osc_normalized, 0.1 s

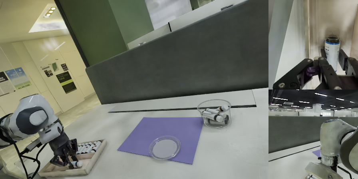R 353 299 19, 0 -2 -100, 96 30 0, 23. Camera 173 -336 375, 75 61 -25, 52 -78 -36

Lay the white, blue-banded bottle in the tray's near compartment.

[-0.001, 0.003, 0.002, 0.000, 0.000, 0.000, 0.99]
